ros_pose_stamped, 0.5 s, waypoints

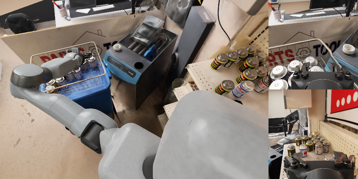R 295 -568 282, 84 48 -27, 49 -87 -1, 89. L 480 777 -125, 71 40 -58, 51 -86 2, 57. Camera -26 53 700, 42 24 -87, 50 -87 0
right_pose: {position: {x: 0.2949, y: -0.5684, z: 0.2815}, orientation: {x: -0.770, y: -0.202, z: -0.585, w: 0.157}}
right_gripper: {position: 0.0894}
left_pose: {position: {x: 0.4797, y: 0.7767, z: -0.1250}, orientation: {x: -0.857, y: -0.236, z: -0.445, w: 0.113}}
left_gripper: {position: 0.0568}

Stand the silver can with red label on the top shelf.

left_pose: {position: {x: 0.4620, y: 0.7765, z: -0.1538}, orientation: {x: -0.867, y: -0.219, z: -0.435, w: 0.103}}
left_gripper: {position: 0.0575}
